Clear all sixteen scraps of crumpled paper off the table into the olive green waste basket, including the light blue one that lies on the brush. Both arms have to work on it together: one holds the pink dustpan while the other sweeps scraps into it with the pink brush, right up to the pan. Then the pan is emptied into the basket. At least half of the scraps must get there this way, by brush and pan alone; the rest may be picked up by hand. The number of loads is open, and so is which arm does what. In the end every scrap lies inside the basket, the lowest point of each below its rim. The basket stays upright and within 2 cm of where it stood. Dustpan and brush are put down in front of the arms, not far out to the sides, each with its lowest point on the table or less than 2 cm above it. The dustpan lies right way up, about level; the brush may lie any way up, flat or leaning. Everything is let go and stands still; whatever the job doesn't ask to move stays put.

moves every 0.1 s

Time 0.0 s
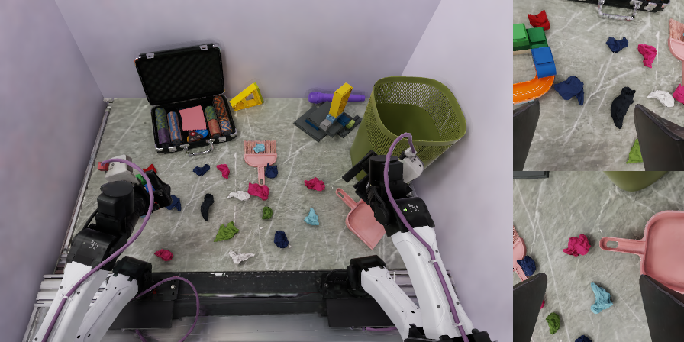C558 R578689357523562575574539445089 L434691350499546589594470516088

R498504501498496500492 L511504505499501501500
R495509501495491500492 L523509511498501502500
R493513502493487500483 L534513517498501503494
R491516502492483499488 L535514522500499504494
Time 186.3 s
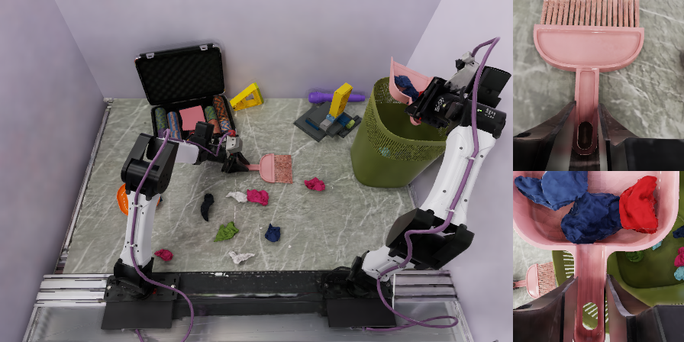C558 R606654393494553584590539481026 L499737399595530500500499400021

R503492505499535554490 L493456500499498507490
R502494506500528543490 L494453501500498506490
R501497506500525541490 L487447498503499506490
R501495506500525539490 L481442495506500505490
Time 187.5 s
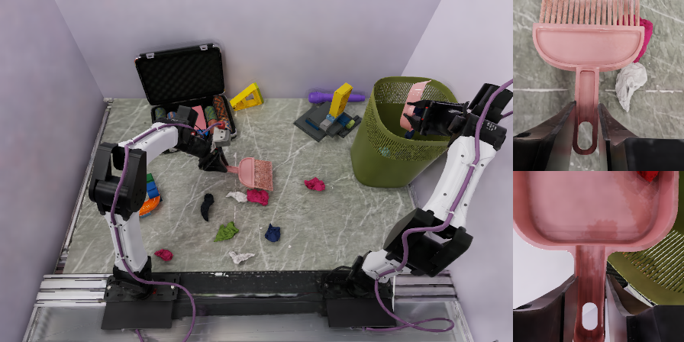C558 R606655394494555583484582445026 L481716384584554496501491400021

R505489502503519525490 L469451492509500505490
R506488502503520527490 L469454488509500505490
R506488503503521529490 L469459482508501506490
R505489502503523533490 L465461476507501508490
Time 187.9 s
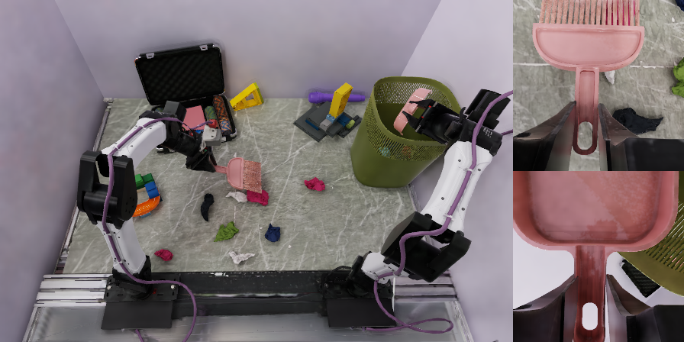C558 R606655394494555583452572450026 L472709380579561497502492400021

R505489502503519525490 L471465482507500505490
R505489502503513515490 L471470478507500506490
R505488503504508507490 L471476473506501507490
R505490502504505502490 L467480466505501509490
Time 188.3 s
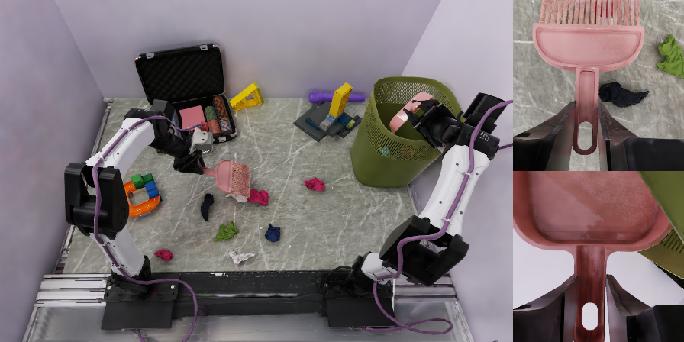C558 R606654394495554584434561456026 L465704374574567498501496400021

R505491502504503500490 L472483470504500507490
R504492501504502498490 L472484469504500507490
R503493501503502498490 L471486467504500508490
R502496501502501498490 L467487462503500509490
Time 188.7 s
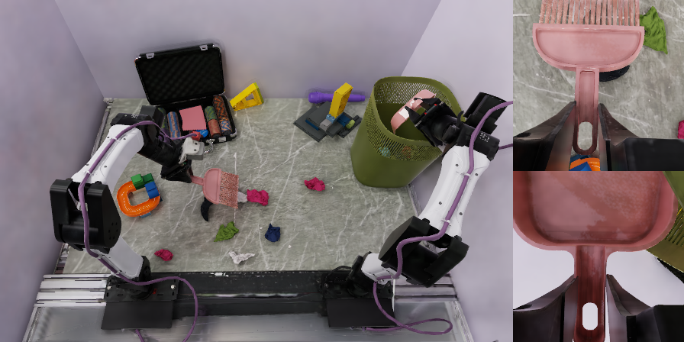C558 R607652394496552585434563459026 L457702365568573498501496400021

R502498500 L472486469503500507490
R502501500 L472486468503500508490
R502502500 L473489468502501508490
R501503500 L473491466502500508490
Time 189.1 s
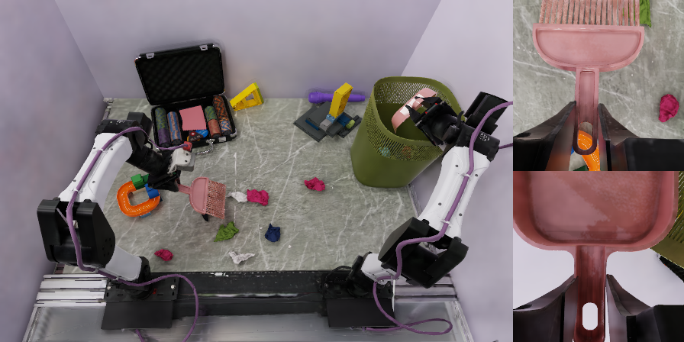C558 R607651395496551586434563460026 L449700356562579499501497400021

R501503500 L475490468502500507490
R501502500 L482491476503500505490
R501502500 L484492480502501504490
L486494482502501503490
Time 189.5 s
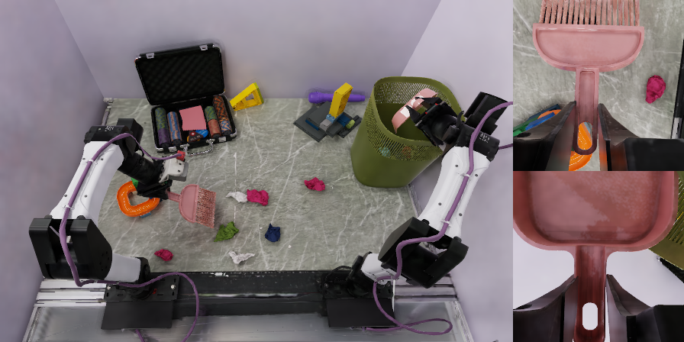C558 R607652395497551586434563460026 L444699350556583499501498400021

L487493483502500503490
L489493484502500502490
L491492486502500502490
L491493487
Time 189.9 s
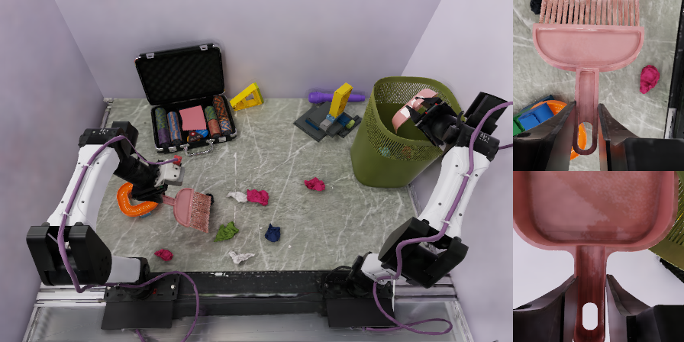C558 R607652395497551586434563460026 L441698347554584498500498400021

L491494487502499502490
L491494487
L493494488
L495494491
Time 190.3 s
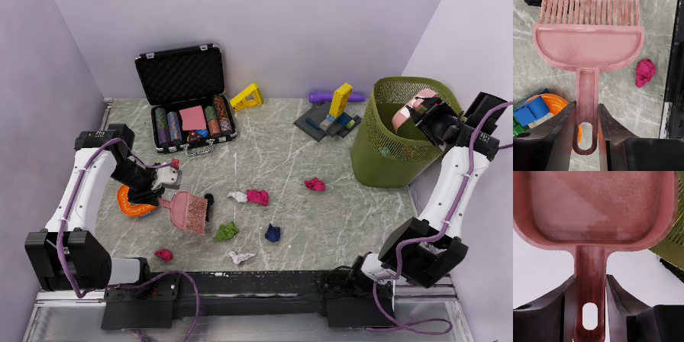C558 R607652395497551586434563460026 L439698345552585499501498400021

L497495493
L498495495
L498495495
L498495495
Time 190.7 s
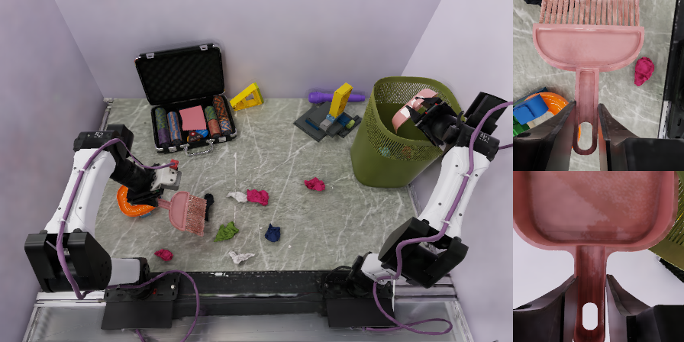C558 R607652395497551586434563460026 L438698344552586499501498400021

L499495496
L500497497
L501499499
hold
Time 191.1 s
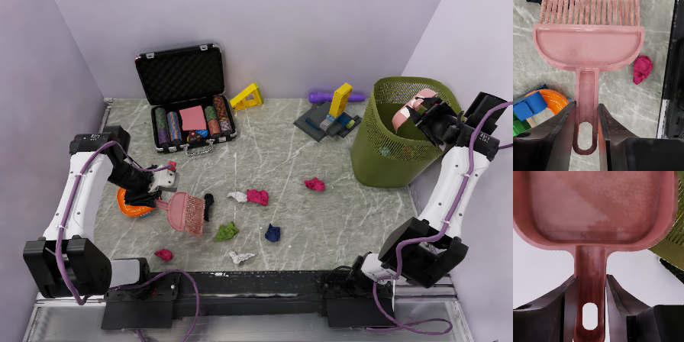C558 R607652395497551586434564460026 L438697343552586500501500400021

hold
hold
L502500501
hold
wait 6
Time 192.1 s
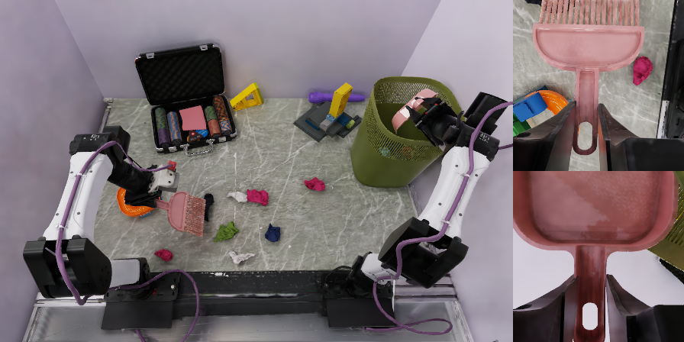C558 R607652394497551586434563460026 L438697343552585500501500400021

hold
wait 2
R500500500501491483490 L502500495500497502490
R500500500502481467490 L505500489500493503490
R500499500503472452490 L508499481500488505490
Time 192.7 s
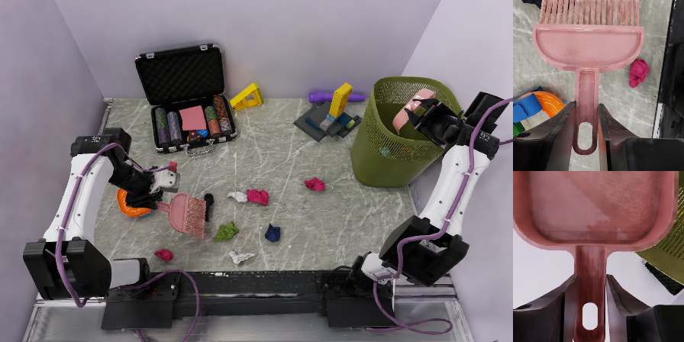C558 R607654395496553585447571454026 L439697341553585501504498400021

R501494500504467444490 L510496477501485507490
R500492498505465439490 L509496475501482509490
R500492497505463437490 L507498476499480511490
R499495496505463437490 L505501477498478511490
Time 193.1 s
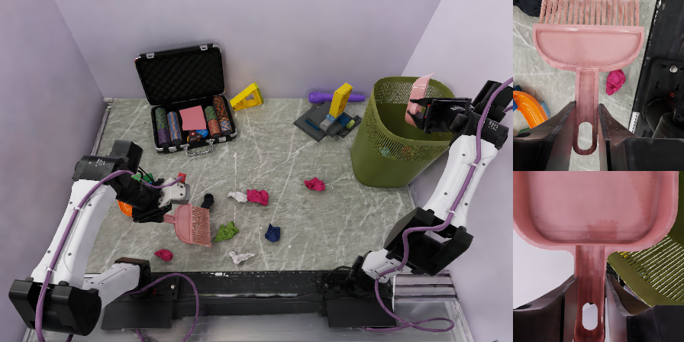C558 R608653395496552585506585448026 L445696331548587506515498401021

R500497497504463436490 L504501479498476511490
R499498498504463436490 L501501484499477510490
R500498498504463435490 L499500489500478510490
R494495491504468450490 L496499498501482508490
